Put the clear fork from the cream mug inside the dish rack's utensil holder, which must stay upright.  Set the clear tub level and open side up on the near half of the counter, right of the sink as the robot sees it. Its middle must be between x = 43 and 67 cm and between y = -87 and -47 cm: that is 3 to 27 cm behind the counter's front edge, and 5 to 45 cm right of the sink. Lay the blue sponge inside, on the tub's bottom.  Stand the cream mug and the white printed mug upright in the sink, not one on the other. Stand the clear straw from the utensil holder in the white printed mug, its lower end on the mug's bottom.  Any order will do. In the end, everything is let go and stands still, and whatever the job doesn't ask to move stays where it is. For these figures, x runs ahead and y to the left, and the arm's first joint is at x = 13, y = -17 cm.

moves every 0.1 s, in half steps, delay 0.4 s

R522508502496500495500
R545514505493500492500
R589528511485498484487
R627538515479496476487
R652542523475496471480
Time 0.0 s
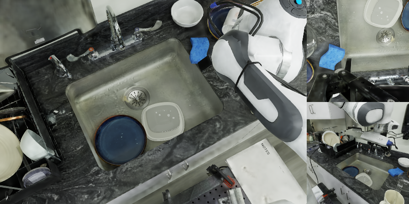C568 R545689358476596517413487452088e573602231

R658544529473494470490
R660544532472494468482
R658544533472494468491
R649540532473494470486
R638534531474494472494
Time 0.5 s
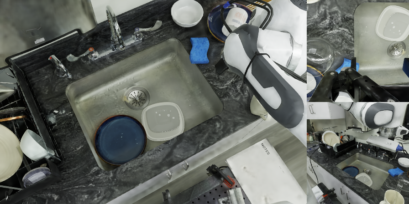C568 R564696358487599507412491454065e571602238

R607524526478494477493
R580514522484494481500
R550502516488496487500
R531492511493496492500
R522488506496496495500
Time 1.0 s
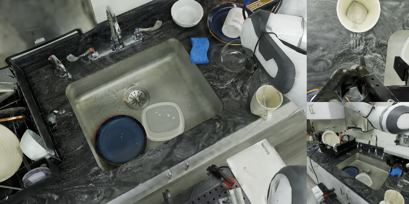C568 R589705361502600493412498453050e567603252

R519486503497496497500
R518486501
R516486502
R514490503
R510494503
